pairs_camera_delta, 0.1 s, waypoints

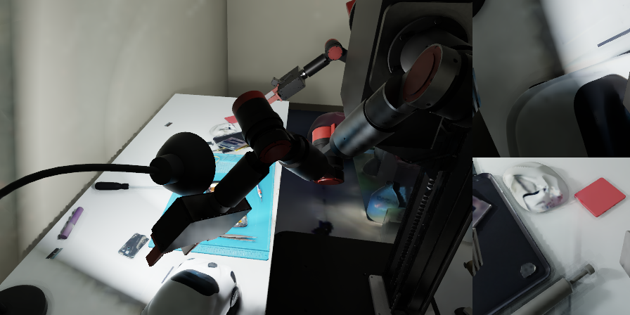R 117 -220 1256, -76 48 43, 15 -52 84, 70. L -119 173 595, -58 64 51, 65 -2 76, 70. Camera 608, 0 -85 -53

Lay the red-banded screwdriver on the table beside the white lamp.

R: grip=-48 | L: position x=+0 y=-1 z=+2 grip=-46
